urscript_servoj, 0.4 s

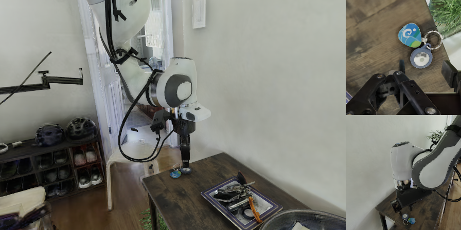R joints 1 37 16 -112 -20 148 57, 583 183 49, 0 -1 -100, 46 89 -1, 55. Camera 291 -365 433, 40 86 -33, 90 -44 -5
servoj([0.0213, 0.6526, 0.2736, -1.9522, -0.3459, 2.5777, 1.0011])
rq_move(95)

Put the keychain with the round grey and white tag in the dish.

servoj([0.0332, 0.7018, 0.2583, -1.9217, -0.3584, 2.5971, 1.0073])
rq_move(94)
